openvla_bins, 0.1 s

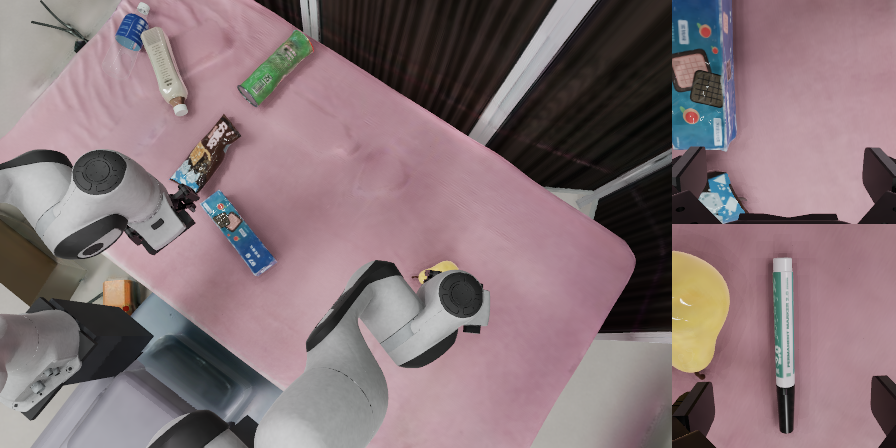R 187 177 1097, 0 22 98, -12 97 -22, 85. L -327 -4 1048, 1 21 98, -77 62 -13, 85. Camera 1200, 0 -21 -98

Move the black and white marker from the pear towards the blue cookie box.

128 129 131 128 128 128 243 128 128 128 128 128 128 255
